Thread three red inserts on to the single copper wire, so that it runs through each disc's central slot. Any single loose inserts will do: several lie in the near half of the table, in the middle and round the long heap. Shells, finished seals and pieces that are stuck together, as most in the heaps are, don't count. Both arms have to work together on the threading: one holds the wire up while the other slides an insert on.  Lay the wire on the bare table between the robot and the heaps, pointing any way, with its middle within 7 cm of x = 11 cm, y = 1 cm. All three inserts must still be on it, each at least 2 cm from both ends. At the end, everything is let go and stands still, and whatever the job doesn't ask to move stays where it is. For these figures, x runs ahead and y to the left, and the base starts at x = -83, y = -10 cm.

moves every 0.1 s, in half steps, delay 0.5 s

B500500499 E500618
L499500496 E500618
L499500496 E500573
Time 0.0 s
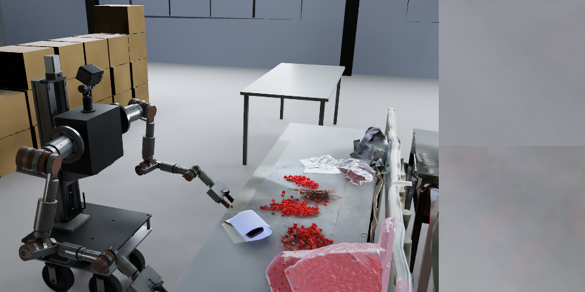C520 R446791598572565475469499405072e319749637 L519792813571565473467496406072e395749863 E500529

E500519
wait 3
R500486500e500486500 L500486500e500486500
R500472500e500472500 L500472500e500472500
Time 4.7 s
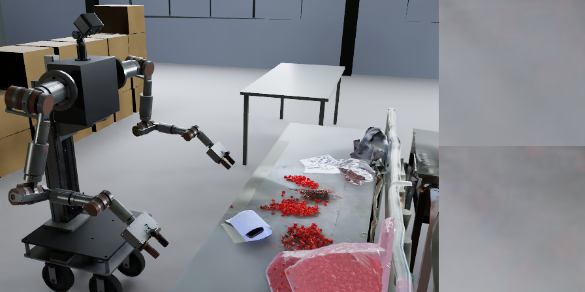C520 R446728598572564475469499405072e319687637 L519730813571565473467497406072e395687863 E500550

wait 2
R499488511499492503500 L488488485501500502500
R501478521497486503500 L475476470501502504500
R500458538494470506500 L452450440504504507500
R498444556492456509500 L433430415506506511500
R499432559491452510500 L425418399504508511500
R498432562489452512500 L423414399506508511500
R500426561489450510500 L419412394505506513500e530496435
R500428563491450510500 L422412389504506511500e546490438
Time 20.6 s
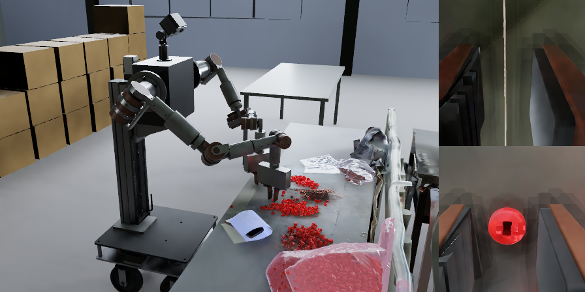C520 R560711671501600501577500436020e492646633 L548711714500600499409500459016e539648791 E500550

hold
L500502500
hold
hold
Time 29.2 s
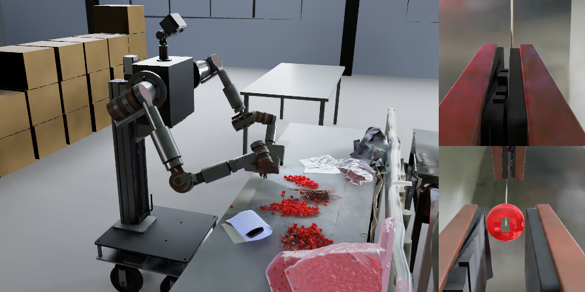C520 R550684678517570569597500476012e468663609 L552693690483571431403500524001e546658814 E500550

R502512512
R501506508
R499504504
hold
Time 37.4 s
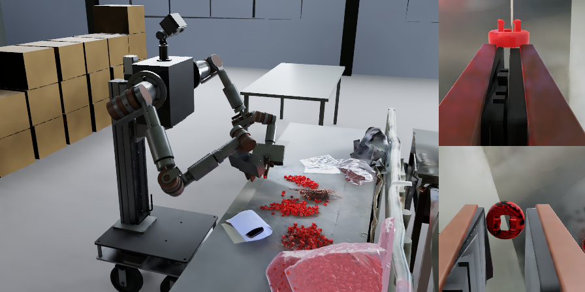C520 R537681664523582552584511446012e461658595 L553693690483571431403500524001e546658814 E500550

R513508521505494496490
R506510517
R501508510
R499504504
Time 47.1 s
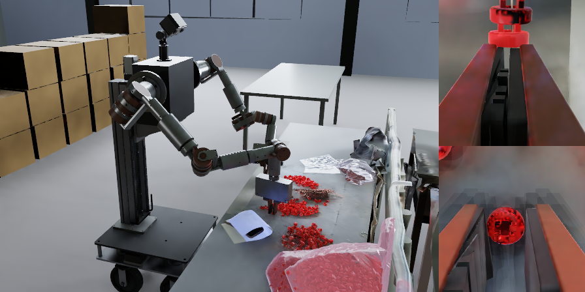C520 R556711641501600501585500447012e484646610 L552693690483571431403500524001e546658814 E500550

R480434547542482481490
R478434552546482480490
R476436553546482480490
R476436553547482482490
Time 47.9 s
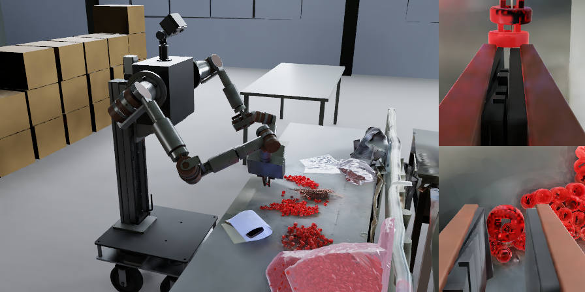C520 R551684657514588545593503464012e475650600 L553693690483571431403500524001e546658814 E500550

R502508518
R501508510e501510516
R502504506
hold
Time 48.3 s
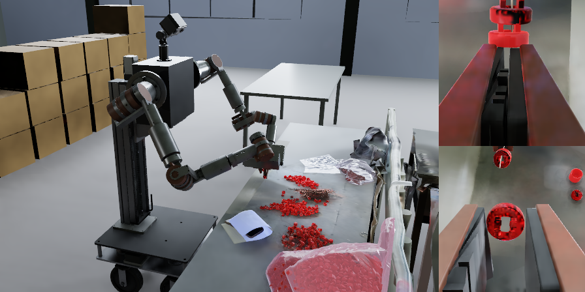C520 R547675667517572567597500475012e469656599 L552693690483571431403500524001e546658814 E500550

hold
hold
R501504504
R501510510
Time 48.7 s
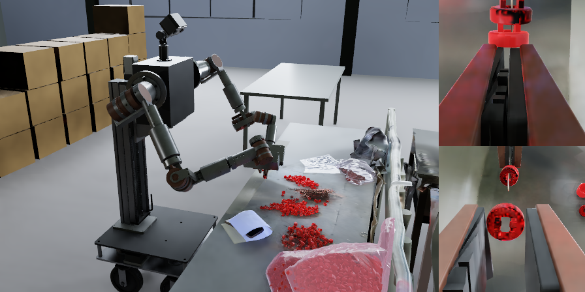C520 R548676670517570569597501476012e468658602 L552693690483571431403500524001e546658814 E500550

R504518518
R505522521
R504516518
R501510510
R499504504
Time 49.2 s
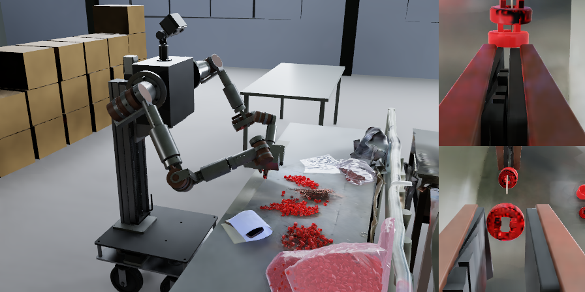C520 R548677671517570569597500476012e468659603 L552693690483571431403500524001e546658814 E500550

hold
hold
hold
R501502502
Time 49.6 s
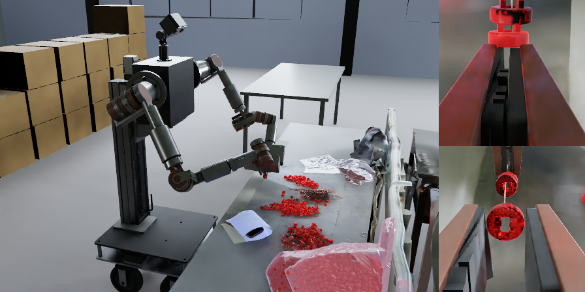C520 R549681675517570569597501476012e468660605 L552693690483571431403500524001e546658814 E500550

R501502504
R501506508
R501508510
R501508510
R503508508
R501504504
R501502502
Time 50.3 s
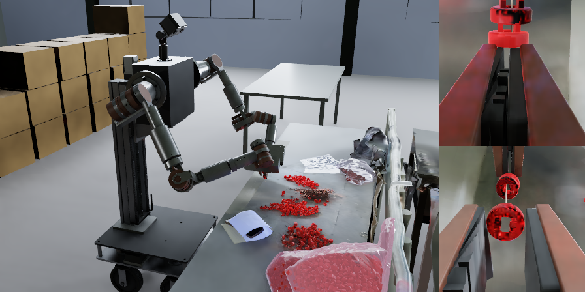C520 R549682676517570569597501476012e468661606 L552693690483571431403500524001e546658814 E500550

hold
hold
hold
hold
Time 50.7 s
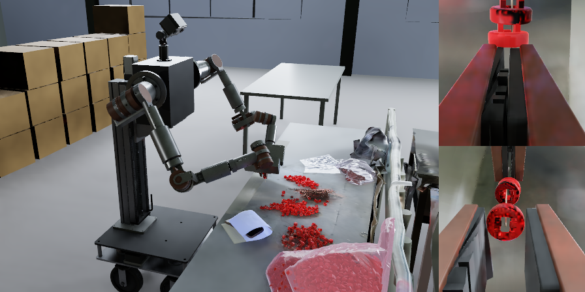C520 R549683677517570569597501476012e468661608 L552693690483571431403500524001e546658814 E500550

R502504506
R501510510
R503514514
R503516516
R502512512
R501508508
R501502504
hold
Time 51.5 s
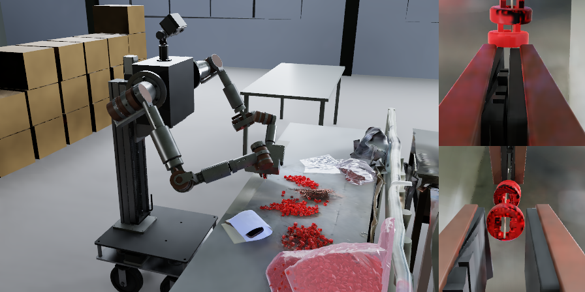C520 R550686679517570569597500476012e468662609 L552693690483571431403500524001e546658814 E500550

hold
hold
R500500500500500500514
R500500500500500500508
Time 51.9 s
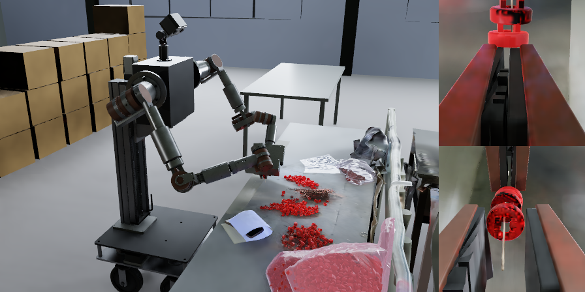C520 R550688681517570569597501476012e468663610 L552693690483571431403500524001e546658814 E500550

hold
hold
hold
hold
hold
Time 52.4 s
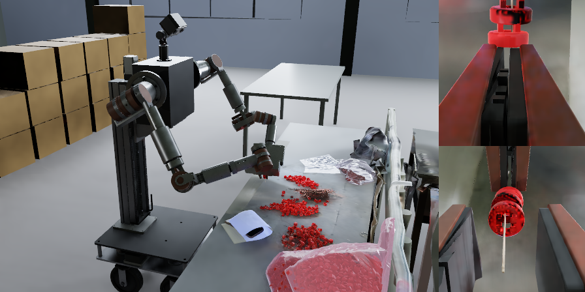C520 R550688681517570569597501476022e468663610 L552693690483571431403500524001e546658814 E500550

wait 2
R496502489
R493506475
R488506447
R484504423
R484492408 L501500502502502499500
R484480404 L499502504504502499500
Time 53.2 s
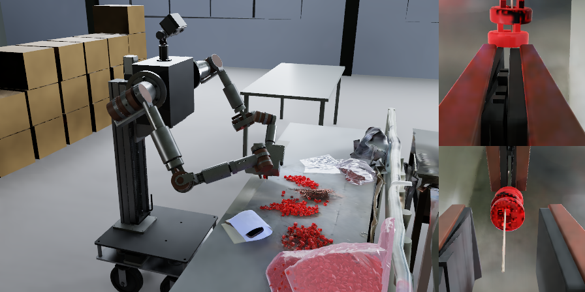C520 R550688681517570569597501476020e468663610 L552693690483571431403500524001e546658814 E500550

R488478415 L499506509508500497500
R491476429 L500510513513500495500
R495484453 L499512515516500497500
R497492472 L498510518516500497500
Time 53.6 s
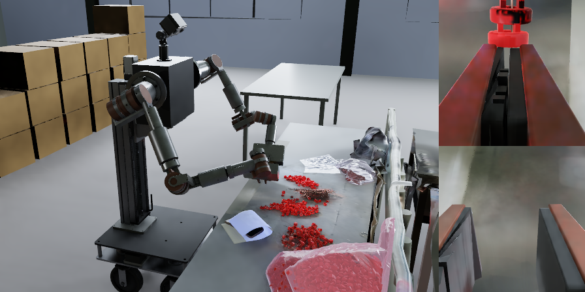C520 R547688666517570570597501476020e464661602 L553693691483571432403500524001e547658814 E500550

R498494488 L497510516515500495500
R501498496 L499512515513500495500
L499512517514502497500
L499510517516502497500
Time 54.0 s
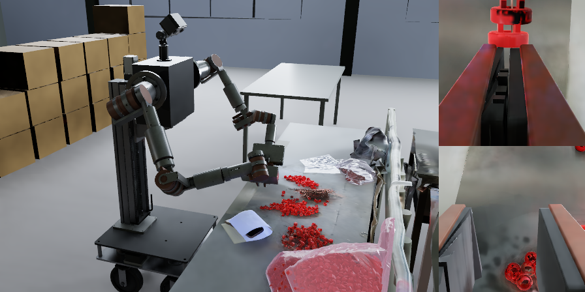C520 R545684652517570569597500476020e461658594 L553695693484576437403500524001e547657813 E500550

L499510515516500497500
L499510515515500495500e492496482
L498510518515500495500e489498480
L494512515514500497500
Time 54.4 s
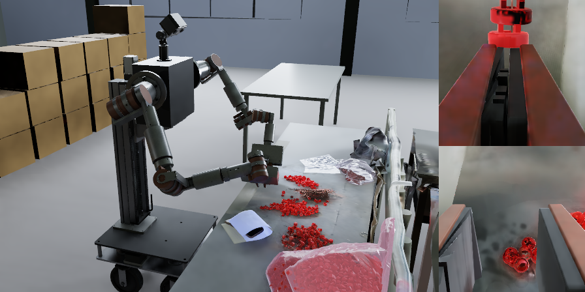C520 R545683650517570569597500476020e460657593 L552698697486583446403500524001e548654811 E500550

L497512516516500497500
L497510516516500497500
L499510515516502497500
L499510517516502497500
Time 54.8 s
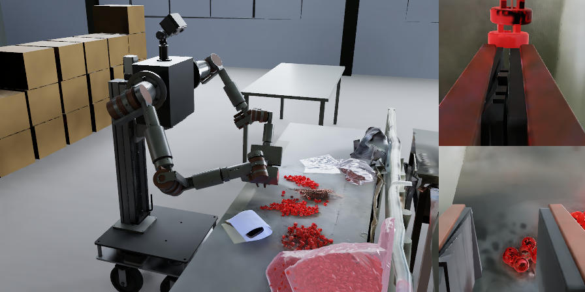C520 R545683650517570569597501476020e460657593 L552700701489589456403500524001e548652807 E500550

L499510515513500495500e485500480
L499510515515500495500e482502479
L494514513516500497500
L497514510514500497500
